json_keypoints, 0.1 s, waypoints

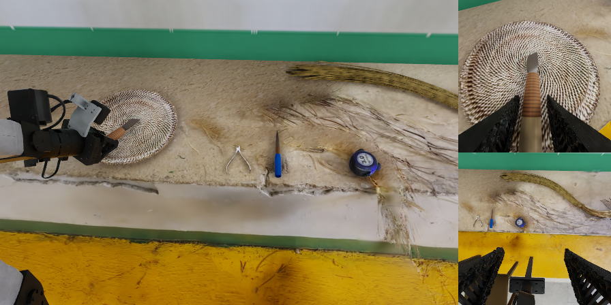R 276 -358 320, 49 2 -87, 1 -100 -1, 94. L 396 325 28, 62 -36 -70, -50 -87 0, 43. Camera -46 -13 622, 58 7 -81, 7 -100 -3
{"right": {"points": [217.2, -360.1, 424.8, 275.6, -301.1, 321.1, 276.4, -415.1, 319.4]}, "left": {"points": [321.8, 367.8, 112.2, 380.0, 297.7, 27.9, 411.7, 352.4, 28.0]}}

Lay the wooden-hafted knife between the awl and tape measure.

{"right": {"points": [217.1, -360.0, 424.9, 275.5, -301.1, 321.2, 276.4, -415.0, 319.5]}, "left": {"points": [321.8, 367.5, 112.0, 384.0, 302.9, 28.2, 409.6, 347.8, 28.6]}}
